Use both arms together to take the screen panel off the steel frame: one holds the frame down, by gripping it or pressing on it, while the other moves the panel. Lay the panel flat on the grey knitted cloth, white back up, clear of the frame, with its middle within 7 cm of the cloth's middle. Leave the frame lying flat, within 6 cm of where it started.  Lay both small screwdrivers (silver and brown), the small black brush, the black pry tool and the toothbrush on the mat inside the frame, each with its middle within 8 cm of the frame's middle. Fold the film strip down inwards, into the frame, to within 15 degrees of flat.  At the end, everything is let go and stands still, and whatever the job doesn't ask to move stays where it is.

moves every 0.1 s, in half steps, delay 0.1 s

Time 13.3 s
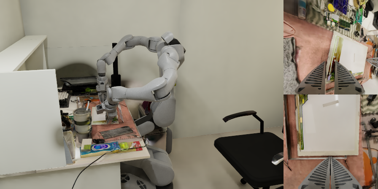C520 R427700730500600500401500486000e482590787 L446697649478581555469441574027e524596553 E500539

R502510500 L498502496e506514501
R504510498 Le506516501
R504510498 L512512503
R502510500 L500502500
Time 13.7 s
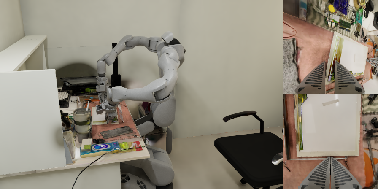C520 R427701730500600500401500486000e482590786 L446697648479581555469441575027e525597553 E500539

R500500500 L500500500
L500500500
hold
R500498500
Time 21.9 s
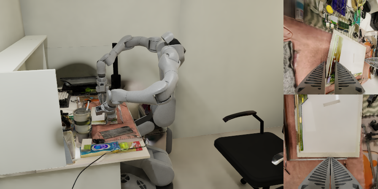C520 R427701728499600500401499487000e480590785 L443697649475576560472435571028e527600553 E500539

R507498493 L503486508524500506500e526514498
R507498493 L515496513526502504500
R507498493 L513492513528502506500
R507498491 L505484514529500509500
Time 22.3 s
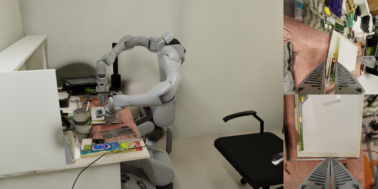C520 R427701728499600500401499487000e481590785 L443696649471565570476424560028e531602553 E500539

R507498491 L505482514531500509500
R507498491 L503480516531502511500e517540508
R507498491 L501484514529502511500e517550512
R505498490 L510496521529502511500
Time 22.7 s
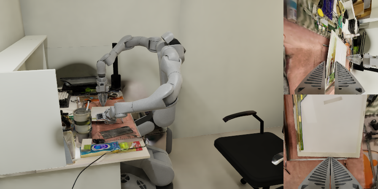C520 R427701728499600500401499487000e481590785 L442692651467547582484412544028e534607554 E500539

R505498490 L506494521527502516500
R505498492 L496488522527502516493
R505498492 L492490521523500512493
R505498492 L492492519517500508500
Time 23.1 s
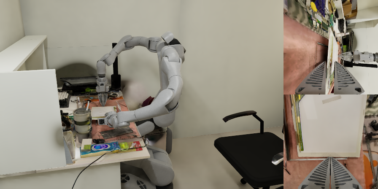C520 R427701728500600500401500487000e480590785 L443691654464529589494404529021e535615556 E500539

R505498492 L491490515512500503500
R505498492 L489490513510500503500
R505498492 L491490513508500503500
R505498492 L493492511508500501500
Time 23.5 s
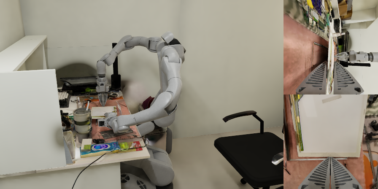C520 R427701728500600500401500487000e480590785 L441690657463522590496403523021e533619558 E500539

R505498492 L493492511508500501500
R505498492 L493492511506500501500
R505498492 L495492510506500503500
R505498492 L497494506504500502479
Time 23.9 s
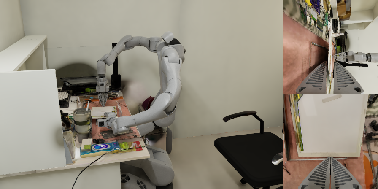C520 R427701728500600500401500487000e480590785 L441689659463519591497402519021e532621560 E500539

R505498492 L496496504502500500479
R505498494 L496496502502500500495
R505498494 L498496502502500500495
R505498494 L498496502502500500495
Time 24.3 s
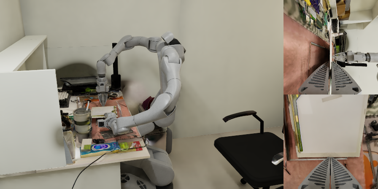C520 R427701728500600500401500487000e480590785 L441689659463518591497402518005e532622560 E500539

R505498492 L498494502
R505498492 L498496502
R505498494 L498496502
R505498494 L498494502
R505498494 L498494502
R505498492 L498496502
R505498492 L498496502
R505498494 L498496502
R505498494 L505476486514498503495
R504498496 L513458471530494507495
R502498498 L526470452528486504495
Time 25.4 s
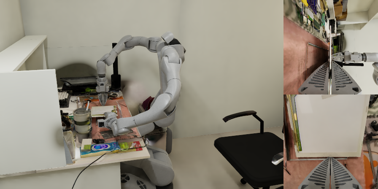C520 R427701728500600500401500487000e481590785 L441684656461508592500400508005e534622560 E500539

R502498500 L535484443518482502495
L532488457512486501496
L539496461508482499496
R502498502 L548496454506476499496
